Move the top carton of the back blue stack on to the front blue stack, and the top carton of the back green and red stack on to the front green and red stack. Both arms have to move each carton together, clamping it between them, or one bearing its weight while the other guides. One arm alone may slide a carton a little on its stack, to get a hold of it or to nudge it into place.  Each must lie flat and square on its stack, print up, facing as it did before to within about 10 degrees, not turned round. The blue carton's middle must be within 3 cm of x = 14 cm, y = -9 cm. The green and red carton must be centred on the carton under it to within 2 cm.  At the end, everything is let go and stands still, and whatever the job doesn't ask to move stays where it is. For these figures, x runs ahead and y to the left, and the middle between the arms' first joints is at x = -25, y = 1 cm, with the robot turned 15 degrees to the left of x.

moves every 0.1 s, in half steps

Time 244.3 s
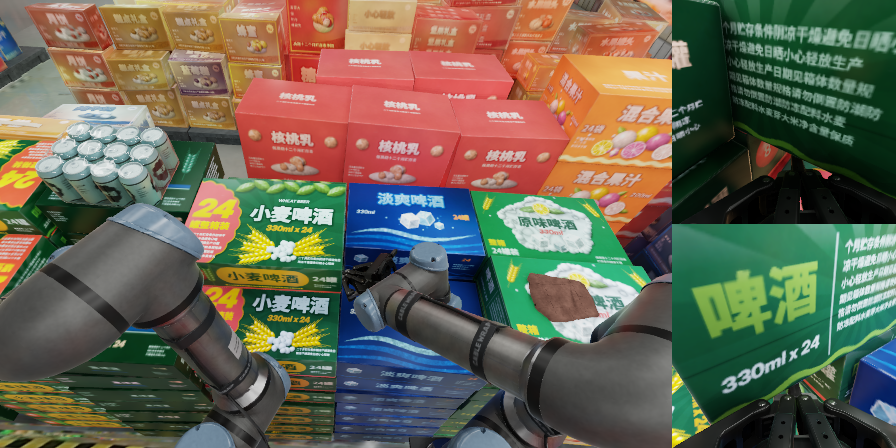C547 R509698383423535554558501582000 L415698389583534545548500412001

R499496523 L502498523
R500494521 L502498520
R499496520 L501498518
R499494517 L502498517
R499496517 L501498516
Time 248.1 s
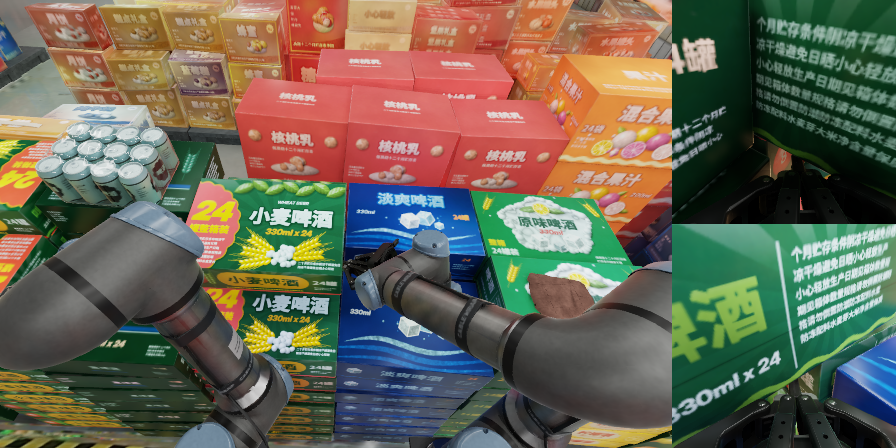C547 R511698390423534554558501582000 L415699396582534545548500412001

R501504507 L497506500
R501504501 L497506497
R499506499 L499508496
R497506497 L500508494
R495506494 L500508492
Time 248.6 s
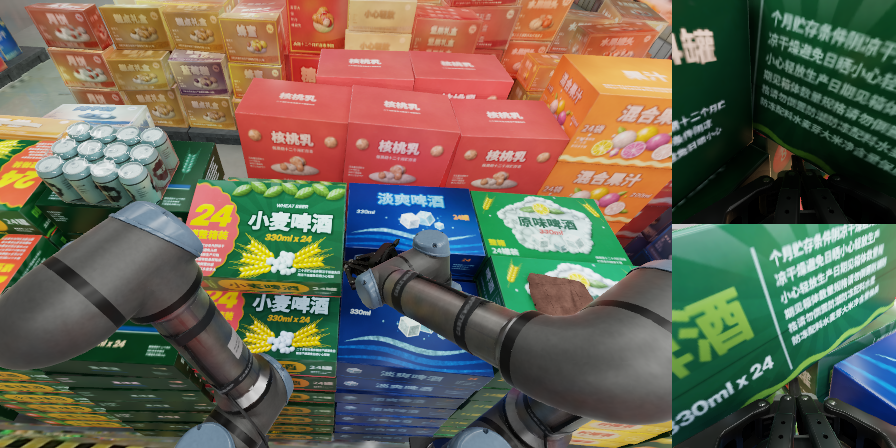C547 R511699391423535554558501582000 L415700396582534545548500412001

R492508494 L502508490
R489506491500498500500 L503508489
R489504488 L505508487500502500499
R489504485500496500500 L505508485
R492504483 L505508482499504499499
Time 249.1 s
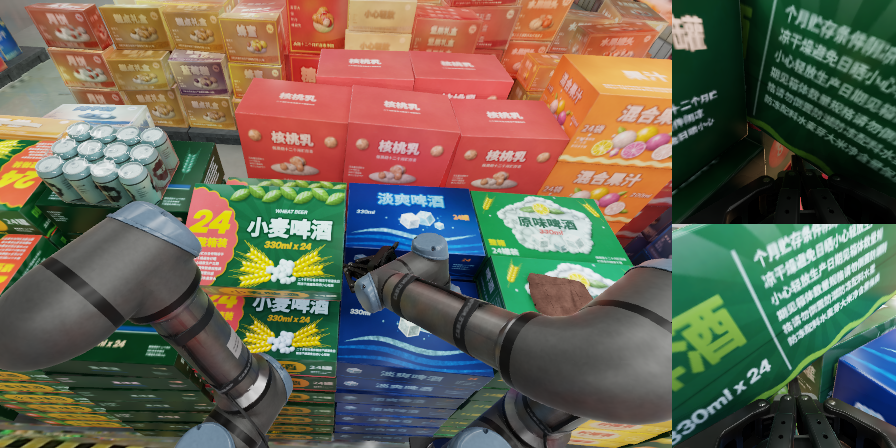C547 R511700389424536554558501582000 L415701394582534545548500412000

R491502481501494501500 L505508479
R492500480501494501500 L505506479499506499499
R491500478501494501500 L502506479
R490502474501494501500 L502508479
R488502475501494501500 L504508480
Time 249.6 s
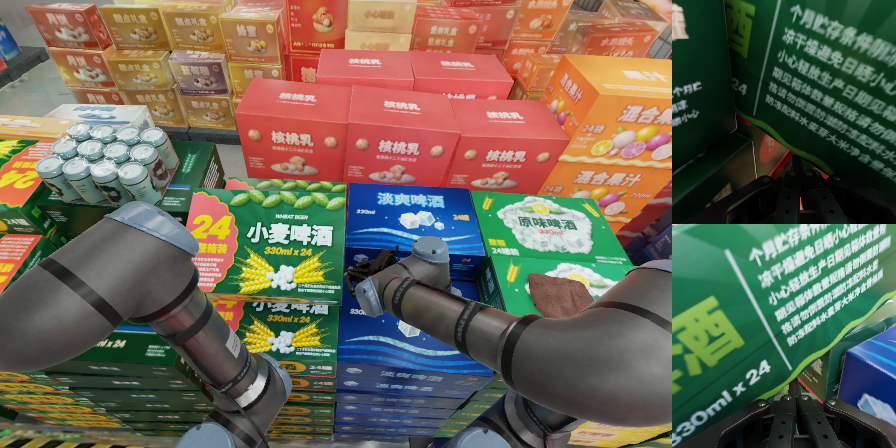C547 R511702386423536552556501583000 L416703392584534543546500411000

R488500478 L504510480
R487500480 L504510478
R484500477 L504510478
R482500471504496502500 L502510479
R481496474506496503500 L503510476
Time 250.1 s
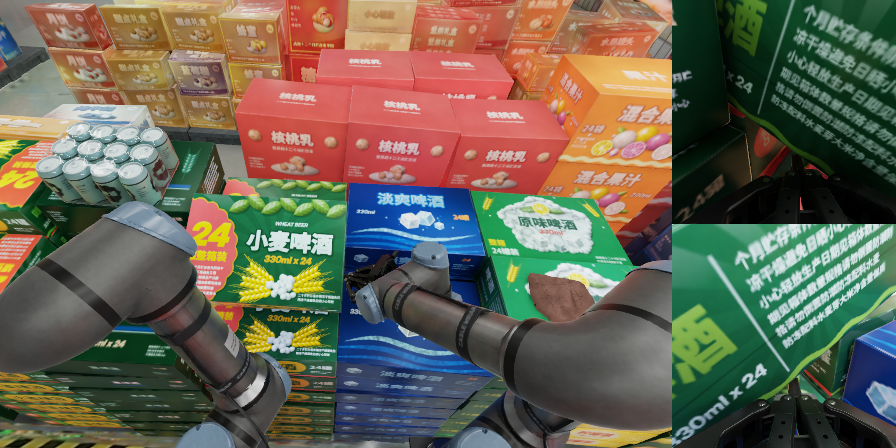C547 R511704383423538551556501583000 L416704390584534543546500411000

R483494478506498503500 L503510470
R484494482504498504500 L504510469
R485494484504498504500 L503508470
R485494484504498504500 L503510473
R487496482504498504500 L503510473
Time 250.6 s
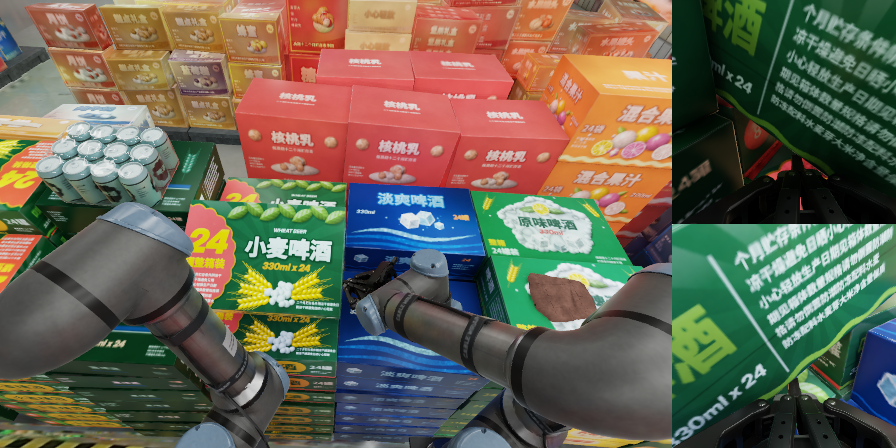C547 R511706380423537551556501583000 L415706386584534543546500411000

R487496482504498504500 L501510475
R487496482504498504500 L501510475
R487496485504498504500 L500510476
R487498485 L500510476
R487498485 L501510477
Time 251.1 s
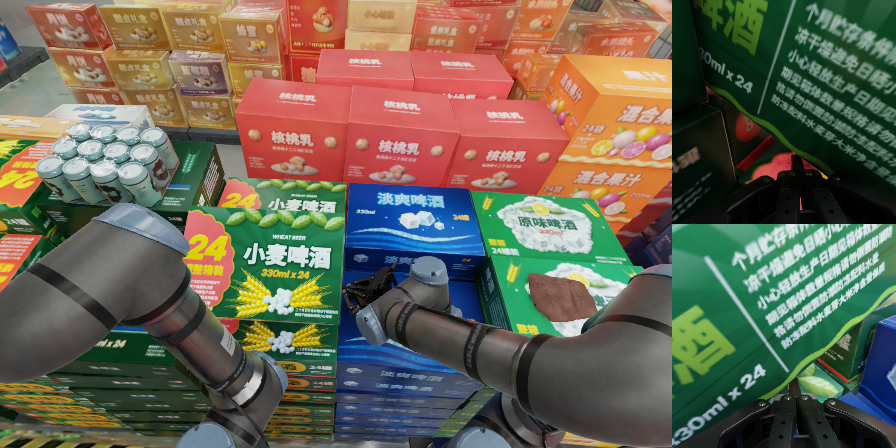C547 R510708376422537551555501583000 L415708382584534543546500411000

R487500485 L501510477
R488500484 L501512477
R489502485 L503512476
R489502485 L501516472
R488502487 L503516473
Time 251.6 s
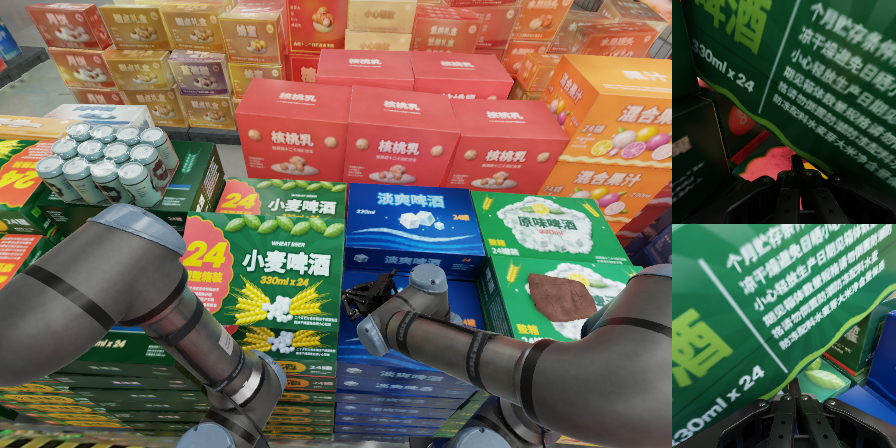C547 R510710373422537551555501583000 L415710379584534543546500411000

R486502488 L503516476
R486502488 L502516479
R488502489 L504514480
R488500489 L505514482
R489498491 L505512485
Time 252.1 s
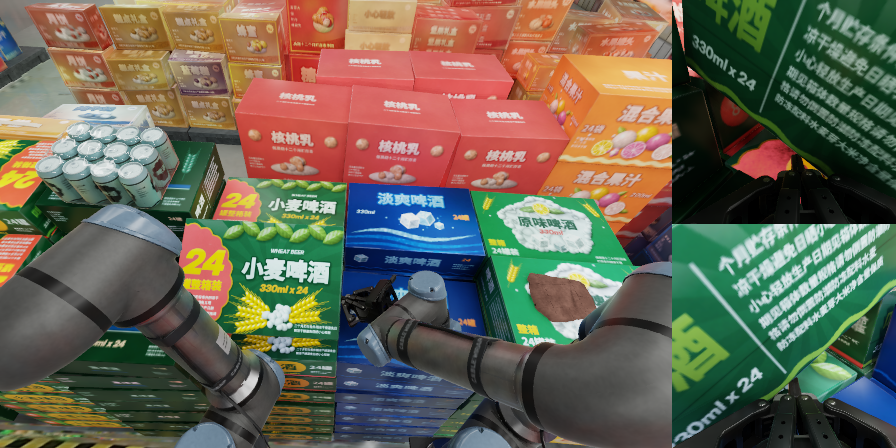C547 R510713371422537551555501583000 L414713377583534543546500411000

R488498492 L504510486
R489496494 L505510487
R489494497 L505510490
R492496497 L505510490
R492498497 L503512492
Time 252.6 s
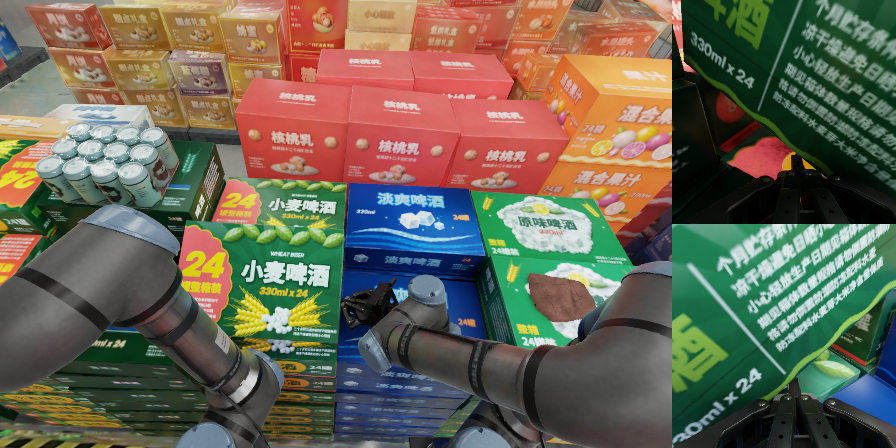C547 R510713370422536551555501583000 L415714375584534543546500411000

R493498504 L501510499
R494498511 L498508507
R496494522 L496504520
R500490533 L496498531
R500488535 L496496534
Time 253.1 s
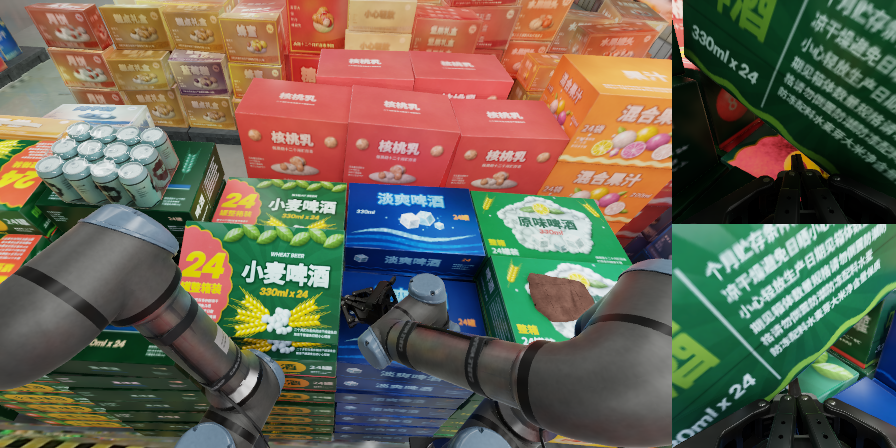C547 R509713371422535551555501584000 L415714377584534543545500411001

R502486538 L495492537
R504488537 L498488537
R504488537 L498486537
R503488533 L498488531
R503488530500502500500 L497488530
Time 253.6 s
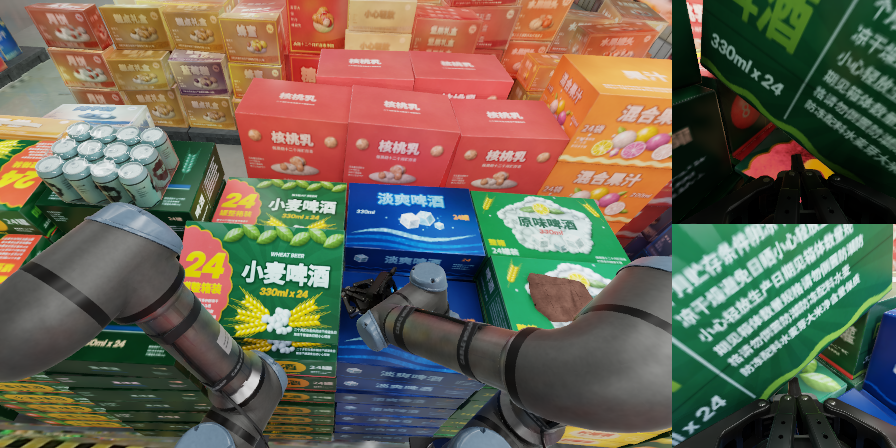C547 R510711377421535551555501584000 L415713382584534543545500411001

R501488528 L499488528
R502490526 L499488525500498500499
R502490526 L499490525
R500492524500502500500 L500490524
R500492521 L500492521
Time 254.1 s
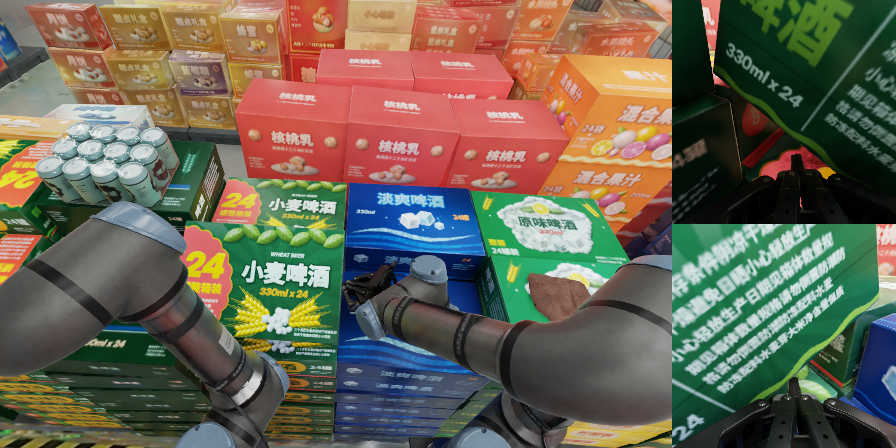C547 R510709381422534552555501583000 L415711386584534543546500411001

R499494517 L501494518
R501494516499502499500 L501494516
R499496514 L499496514
R501496513 L499496514500498500499
R501496513 L498496513
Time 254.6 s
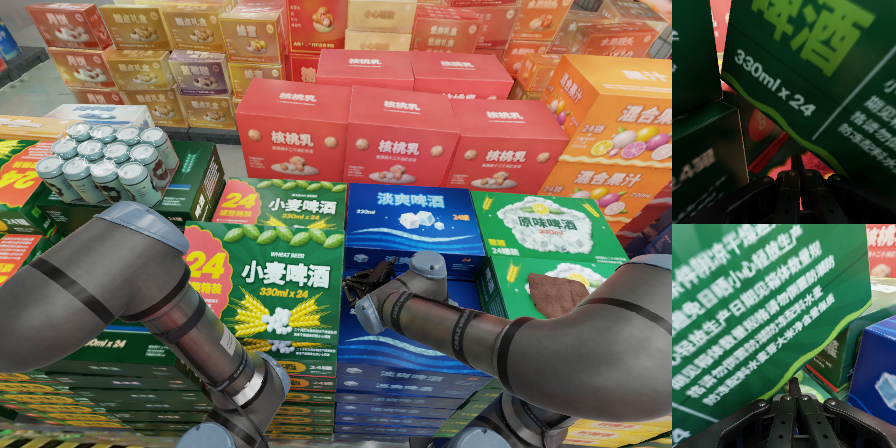C547 R510708383422535552556501583000 L415710389583534544546500411001

R501496513500502500500 L498496513
R501496513 L497496511
R499498511 L498496510
R501498510 L498496510
R500498508 L500498508
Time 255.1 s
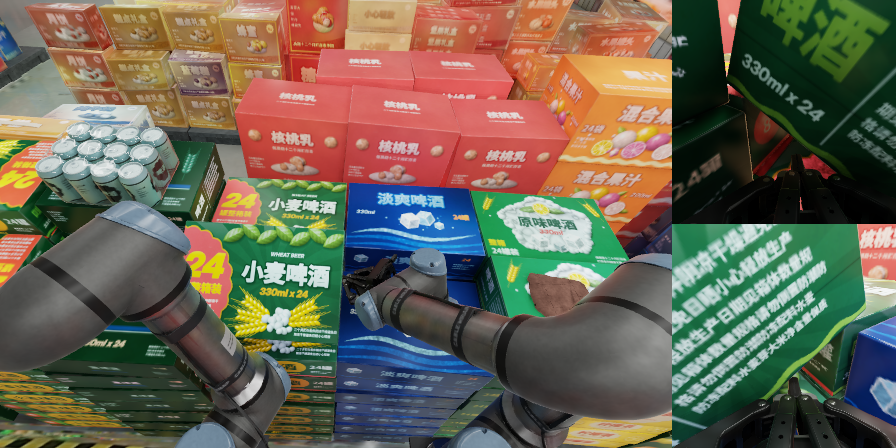C547 R510707385423535553557501582000 L415709390583534544547500412001

R500498508 L500498508
R500498508 L498498507500498500499
R500498508 L498498507
R500498508500502500500 L498498507
R500498508 L498498507
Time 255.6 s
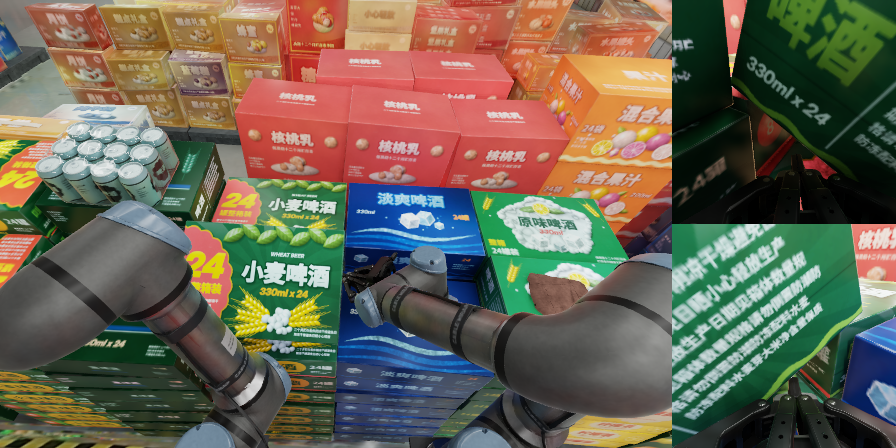C547 R511706386423535553557501582000 L415709391583534545548500412001

R500498508 L500496508
R500498508 L500496508
R500498508 L497496508
R501500507 L497498506
R500500506 L498498504
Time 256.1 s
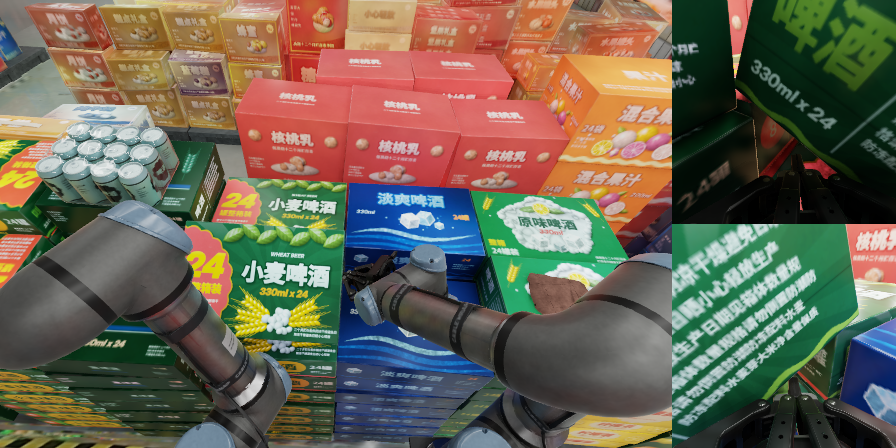C547 R511706387423534554557500582000 L415708392583534545548500412001

hold
hold
R500500500
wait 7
R501494501 L500492500
R501488504 L500484500
R503486506 L500478500
R503484506 L500476500
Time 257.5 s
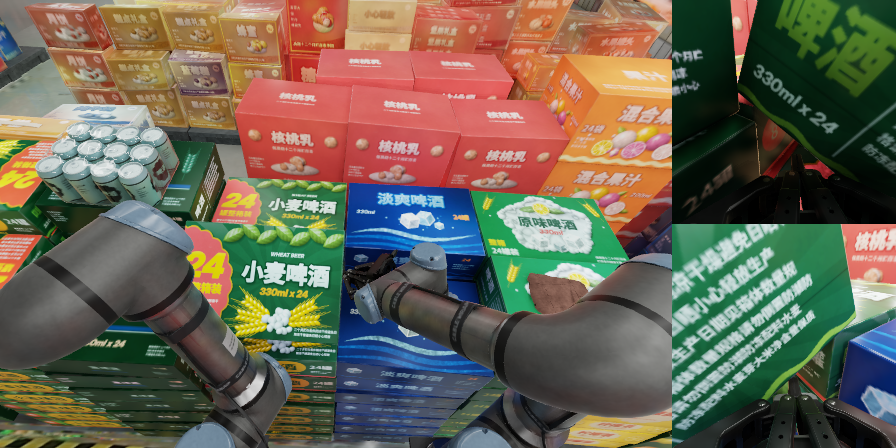C547 R511705387423535554558501582000 L415707393583534545548500412001

R503484503 L500478500
R501484499 L501480499
R500486497 L500484497
R499488496 L500486494
R496488496 L499490493
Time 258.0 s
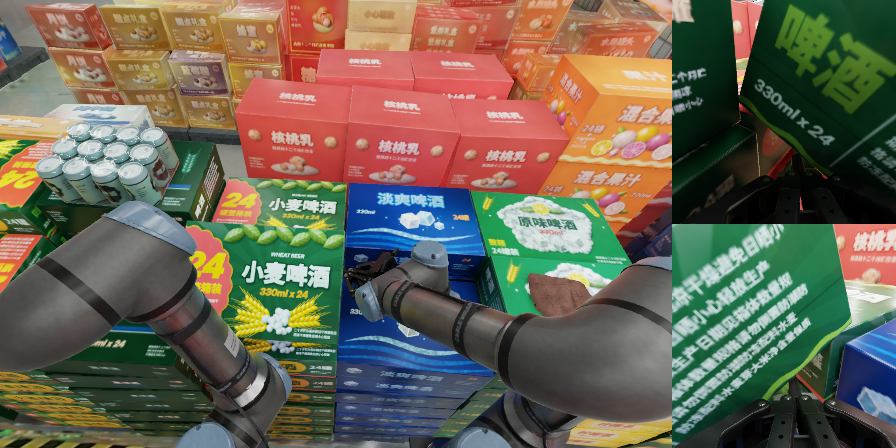C547 R512704387424536554558501581000 L415704393583534545548500412001

R492490494 L500494492
R489490491 L502496487
R488492487 L504496486
R487492482504498502500 L505498482
R487492480 L505498479
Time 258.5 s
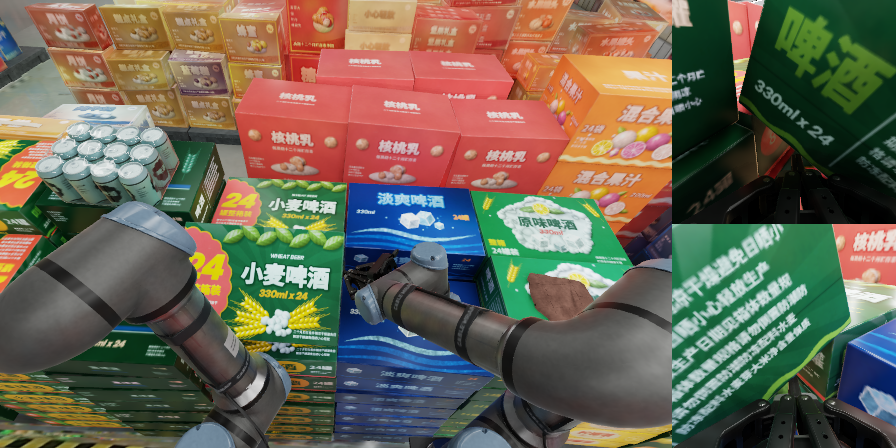C547 R511704386424536554558501581000 L415704391582534545548500412000

R487492477504496502500 L505498476
R486492475503494503500 L506498473499504499499
R486492472503494503500 L506498471
R485490465503494503500 L504498469
R483490464503494503500 L503498468
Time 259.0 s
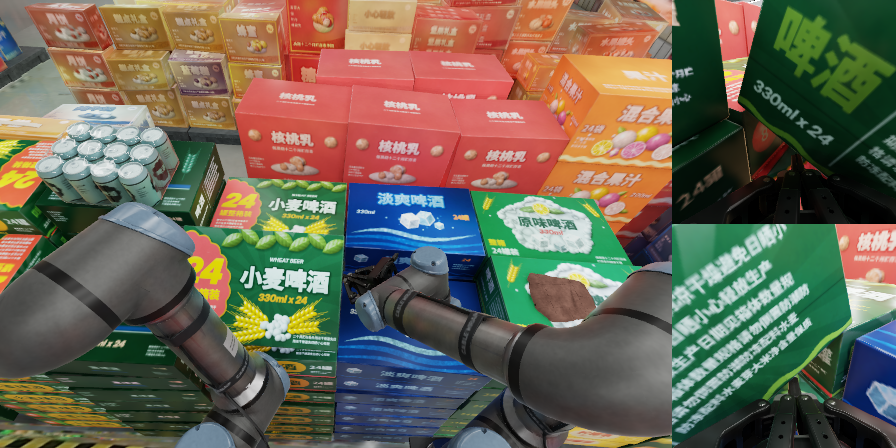C547 R511704383424536554558500582000 L414704388583534544547500412000

R485490465503494503500 L503498468500504500499
R485490460503494503500 L503498468
R484490461503494503500 L504498466
R485490468503494503500 L506498462
R487490474 L507498464499504499499
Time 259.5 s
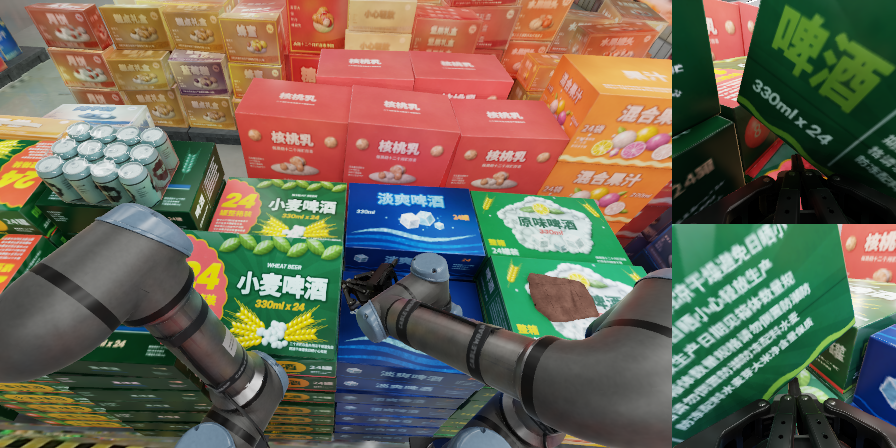C547 R510704378423535553556500583000 L414705384583534544547501412000

R488492478 L507500469
R488494478 L508500474
R487496480 L510502472
R485498478 L511502471
R500500500500500500500 L500500500500500500500
